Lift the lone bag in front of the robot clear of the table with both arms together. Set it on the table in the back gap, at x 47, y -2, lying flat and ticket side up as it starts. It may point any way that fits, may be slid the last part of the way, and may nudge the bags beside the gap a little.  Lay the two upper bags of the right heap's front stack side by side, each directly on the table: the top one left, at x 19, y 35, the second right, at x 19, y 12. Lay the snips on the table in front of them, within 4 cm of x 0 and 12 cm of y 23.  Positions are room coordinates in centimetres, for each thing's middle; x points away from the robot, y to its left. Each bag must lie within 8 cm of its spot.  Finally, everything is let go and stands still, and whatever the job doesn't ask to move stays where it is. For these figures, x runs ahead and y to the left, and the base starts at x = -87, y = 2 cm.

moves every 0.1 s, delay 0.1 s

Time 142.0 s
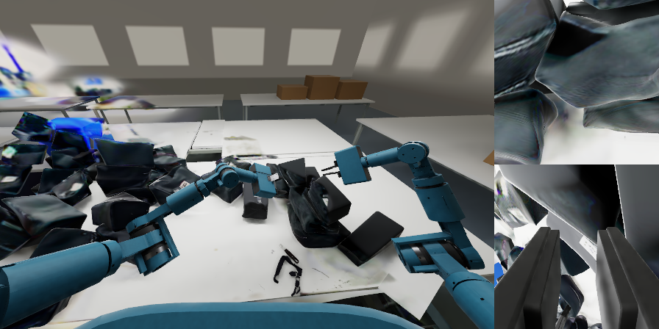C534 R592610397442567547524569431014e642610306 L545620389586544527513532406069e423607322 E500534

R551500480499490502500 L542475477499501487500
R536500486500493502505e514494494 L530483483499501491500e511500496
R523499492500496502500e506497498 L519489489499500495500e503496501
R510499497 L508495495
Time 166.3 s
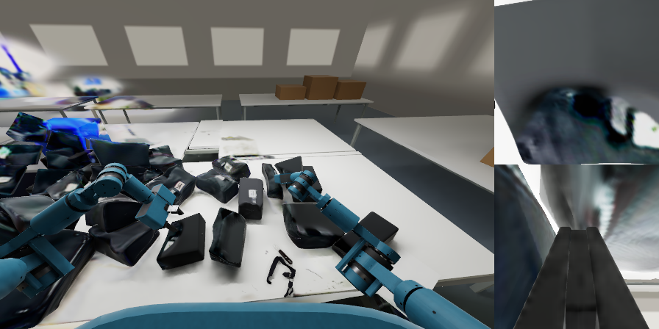C534 R552642426487563576401500483000e602621311 L431643352537592510502510401068e353607300 E500534

hold
hold
R499497498
R498494496
R495489491
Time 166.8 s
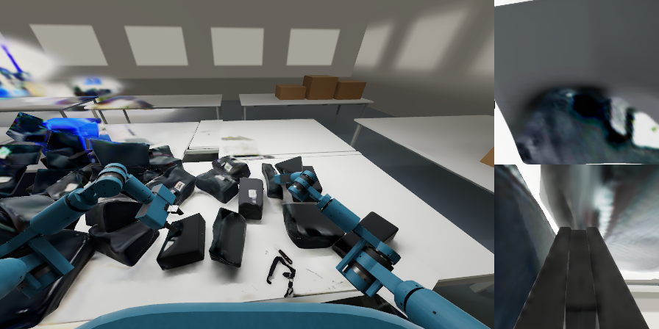C534 R552641425487564576401500483000e602621311 L431643352537592510502510401068e353607300 E500534

R493485486
R494481481
R496479478499500500500
R504475470496499500500
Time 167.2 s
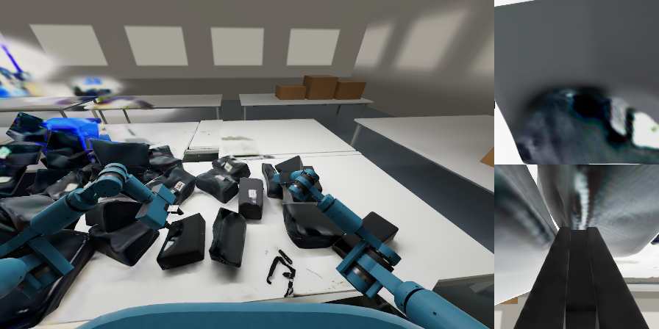C534 R550634417488564576401500484000e602622310 L431643352537592510502510401068e352606300 E500534

R510471463494499500500 Le495494500
R522473466495499500500e505502499 Le495493501
R531477471496499500500e508503498
R543488485
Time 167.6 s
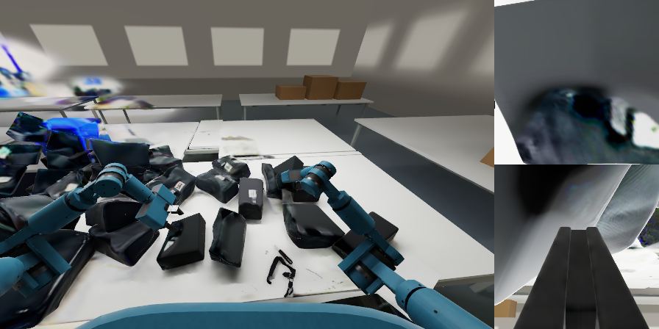C534 R559623403487571570402499482000e607622310 L431643352537592510502510401068e351605300 E500534

R552497498500501500500
R560503505
R561505508e528506489
R562506509500502500500e524506489
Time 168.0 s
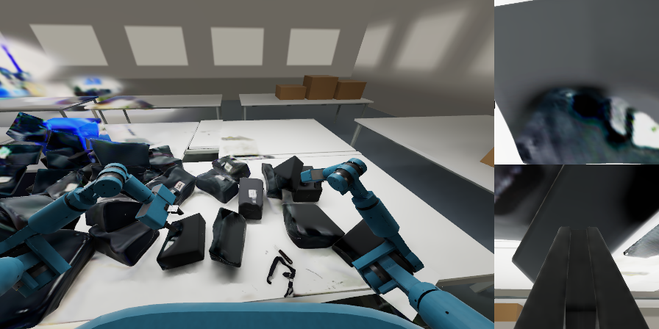C534 R583623404488571570402500483000e619623307 L431643352537592510502510401068e351605300 E500534

R560508509 Le495492501
R558511514501502500500 Le494492501
R554514519502502500500
R547521526503501500500
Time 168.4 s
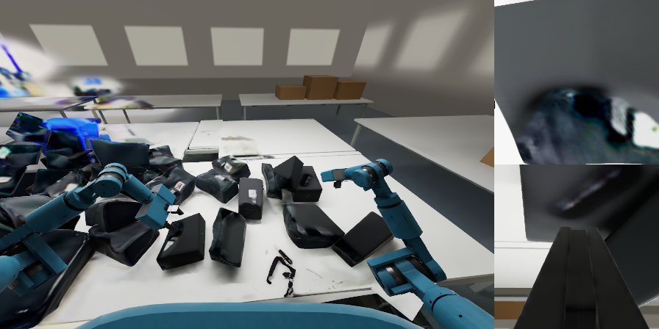C534 R606628411488569571401499485000e629625303 L431643352537592510502510401068e350603300 E500534

R542525532503501501500e507502495
R536528534503501501500e500500500
R530528536504501501500
R521521526
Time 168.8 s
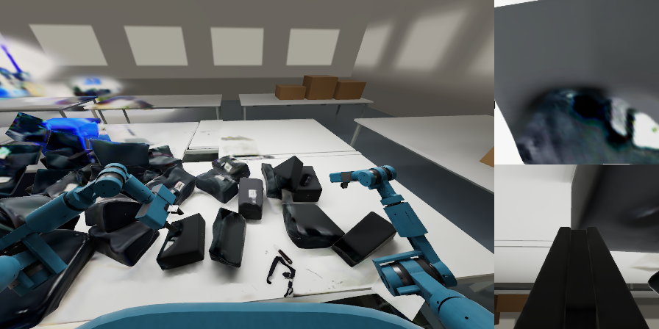C534 R622640426488565575401499485000e633625302 L431643352537592510502510401068e350603300 E500534

R513512515501500500500 Le495492501
R506504507 Le495493501
R502502502
hold
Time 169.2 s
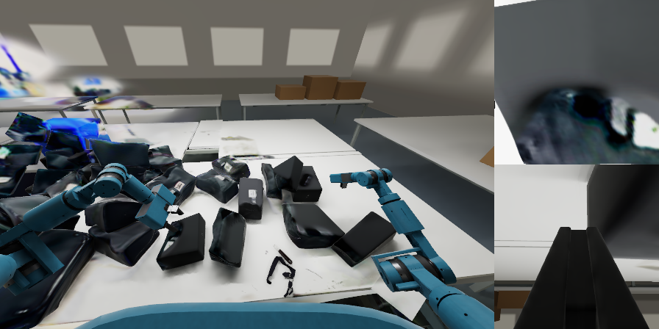C534 R625643430488564576401499485000e633624303 L431643352537592510502510401068e349601301 E500534

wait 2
B505502495
B510505490
B514507486
B517508484
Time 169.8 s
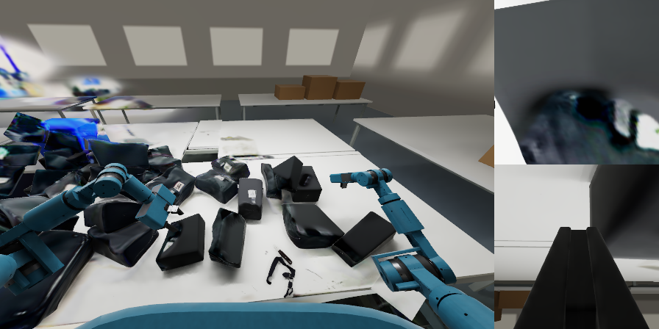C534 R626643430489564576401499486000e633624303 L431643353537592510502510401068e349601303 E500534

B517509483
B517509483
B517509483
B517509483
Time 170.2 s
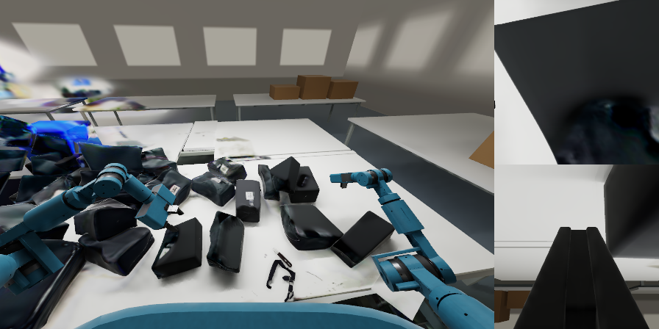C534 R626643431490564576401499487000e632624304 L431643356538592510501510401068e348602306 E500534

B517509483
B517509483
B517509483
B517509482
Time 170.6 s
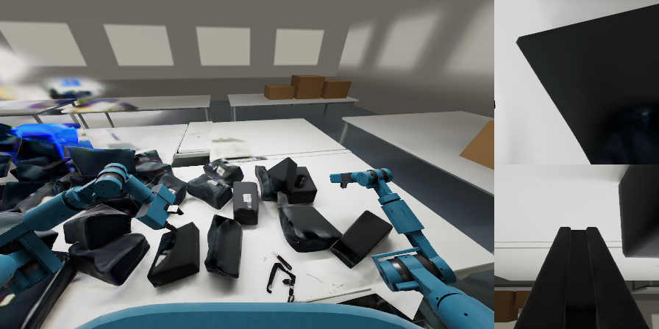C535 R623646426492564576401499490000e625627298 L426646356538592509498510401068e341604309 E500534

B517510482
B518510482
B518510483
B518509483
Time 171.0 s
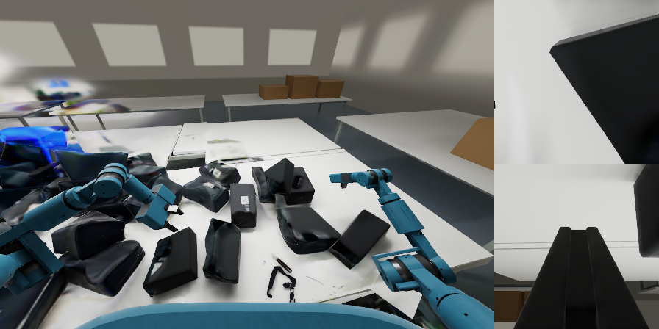C534 R625647427490564576401499488000e630628300 L429647354538592509500510401068e346605305 E500534

B517509483
B517509482
B517509482
B513507487
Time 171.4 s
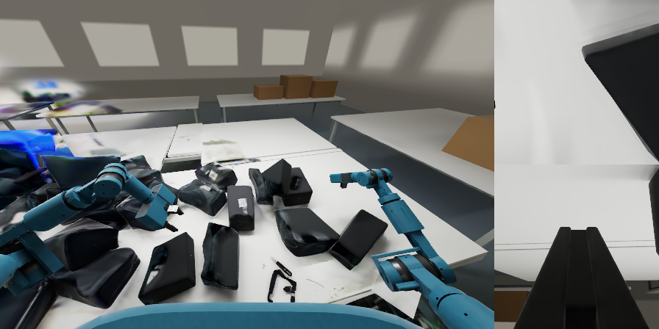C534 R624649435488564576401499485000e631629307 L430649357537592510502510401068e348607305 E500534

B508505492
B504503496
hold
hold
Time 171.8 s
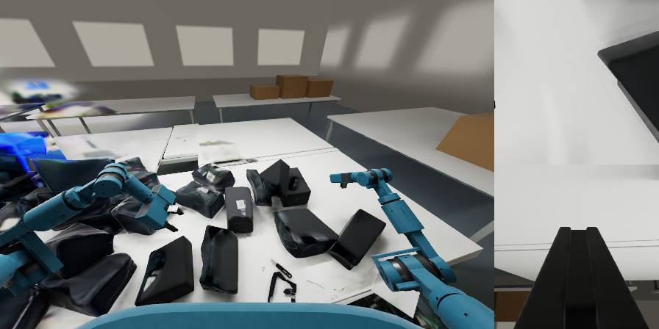C534 R624644431490564576401499487000e630625303 L429644356538592509500510401068e346603307 E500534

hold
R494495499 L507498504501498500500
R487491499 L514496508502496499500
R473481499500498500500 L530493516504494497491
R461473498499496500500 L541491523506492495491
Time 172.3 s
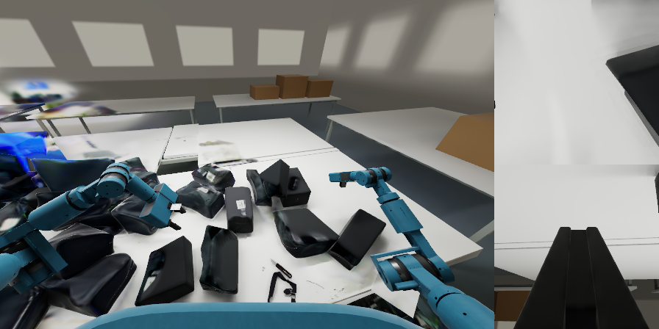C534 R619640430489565576401499486000e627624305 L435643360538591515507513401064e351604309 E500534

R455468498500496500500 L548490526507492494485
R453467498500496500500 L551489527506492494488
R452470499500496500500 L552489528506493493484
R453471500501496500500e470491515 L551491529507494493488
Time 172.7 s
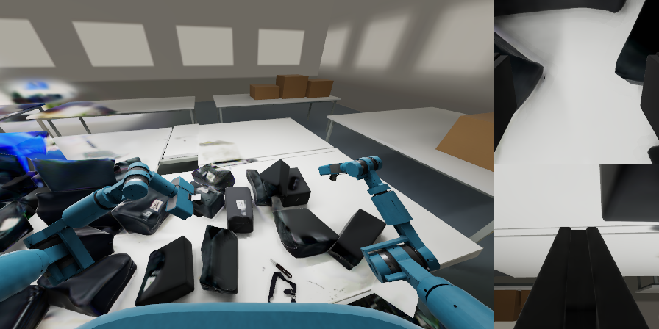C534 R600628429485565574402499481000e620620311 L456638373544585529521521405044e367609315 E500534

R453477502501497500500e467491514 L550494530508495494486
R451481504501498500500 L551495531508496494489e548517506
R452486507 L551498532508498495487e550517503
R453490509501498499500 L551500533509500495490
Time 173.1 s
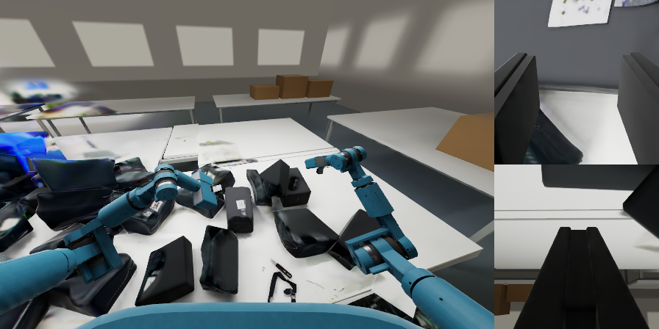C534 R580620431483565574402500478000e607616316 L477636387548577542529531410027e385614319 E500534

R454496511 L549502534510501496488
R454500513501499499500 L548504536510501497491
R454503514502500499500 L549506537510502497490e546505499
R454505515 L549507537511503498493e547502498
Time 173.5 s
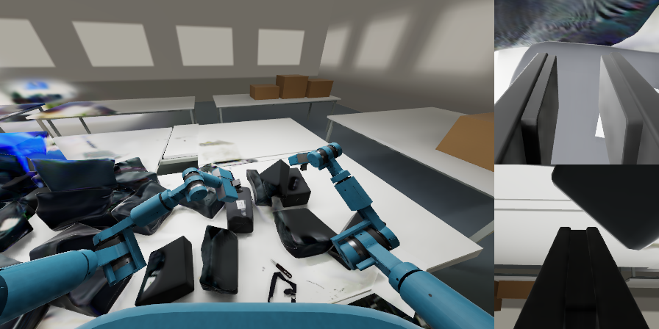C534 R561619437483563576403502477000e595611319 L498638403553566553529544415012e402616320 E500534

R456506514501500499500 L547507535510503498494
R458504514502500499500 L544506534510503498500
R469503510 L531503524507502499493
R481502506 L520502514504502500500
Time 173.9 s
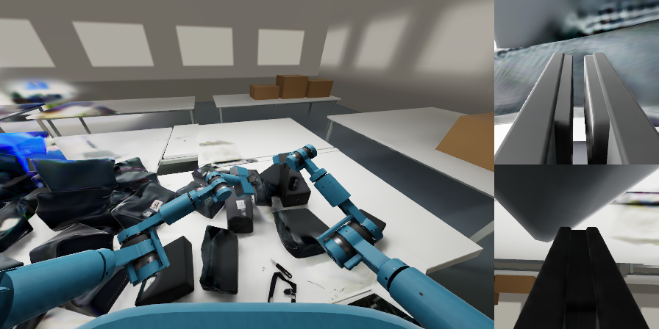C534 R544622442483562577403503476000e585607321 L516640416557557559528554421000e417614320 E500534

R492501503 L510500507
R498500500 L501500502
hold
hold
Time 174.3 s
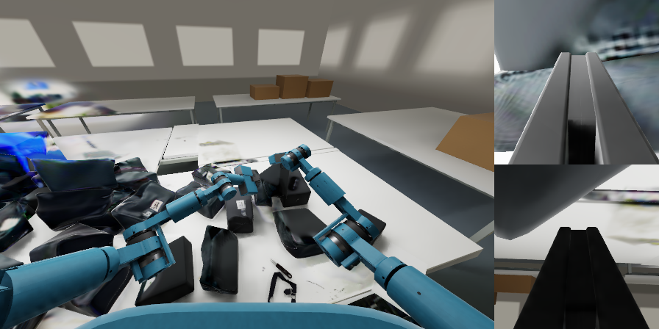C534 R543622443484562577403503477000e583606321 L517641418558556559527556421000e421613320 E500534

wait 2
R500502501
R500504502
R501509504
R502513506
R504512505e508500501
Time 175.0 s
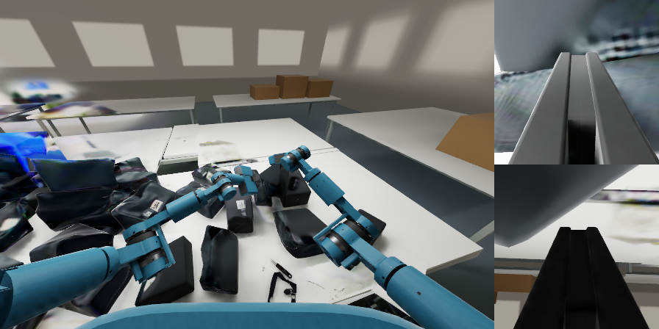C534 R543624445484561577403503477000e583606321 L517641418558556559527556421000e421613320 E500534

R506510504e511500501
R512505504
R513502502
R513500501
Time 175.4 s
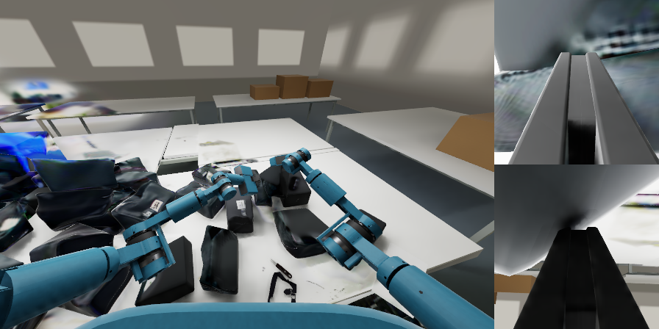C534 R546627446484561577403503477000e586606322 L517641418558556559527556421000e421613320 E500534

R514500501
R514500502
R514500502
R514501501e514501500
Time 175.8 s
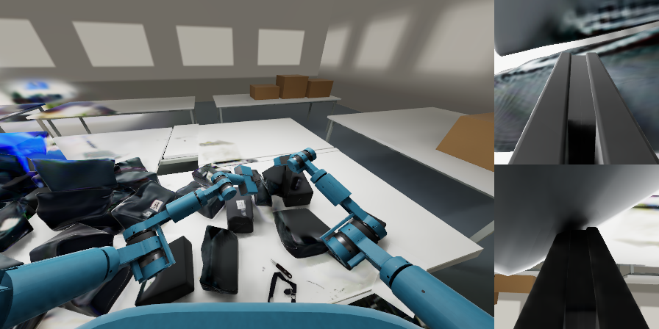C534 R552627447484561577403503477000e590606322 L517641418558556559527556421000e421613320 E500534

R514501501e515501500
R515502502
R514502502
R510501501
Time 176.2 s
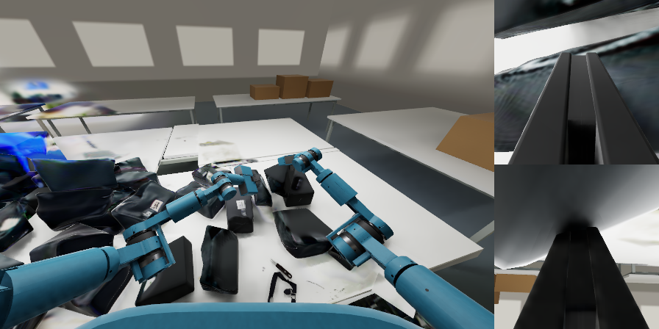C534 R557627447483561578403503477000e594607322 L517641418558556559527556421000e421613320 E500534

R506501500
R503501500
hold
hold
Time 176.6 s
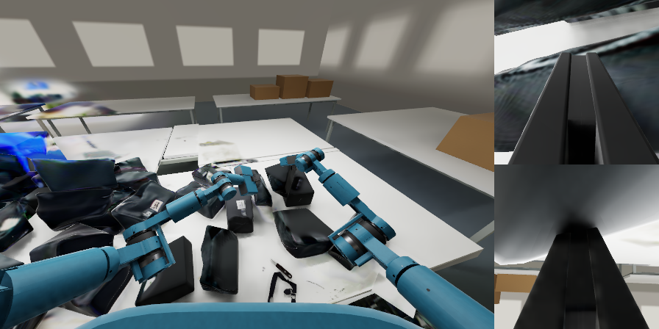C534 R558627447483561578403503477000e595607322 L517641418558556559527556421000e422612320 E500534

hold
L504501499
L508503499499499501500
R500500500501499499500 L515507497498499503500
L522508495498500504500
L524508495498500504500
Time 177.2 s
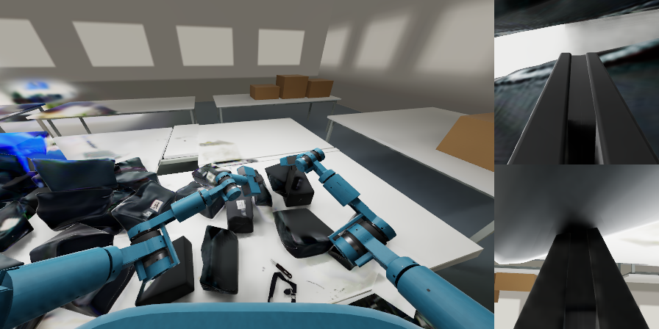C534 R559627447483561578403504476000e595607322 L523643418555559559526555421000e427610320 E500534

L523507495498500504500
L519505498e518484502
L516502500e513485503
L509500501
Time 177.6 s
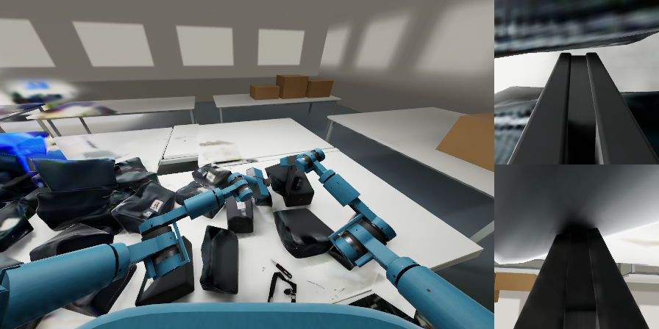C534 R559627447483560578403504476000e596607322 L530646417553562558524555420000e435605321 E500534

L506499500
R502496499 L503499500
R504493499
R512489498500498498500
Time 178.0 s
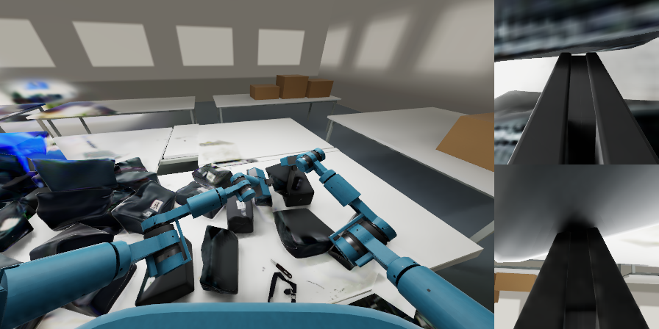C534 R560627447484561578403504476000e597607322 L532646417553562558523555420000e437603321 E500534

R518487496499497497500
R533493496499493495500
R545500497498489492500
R555505497498488491500
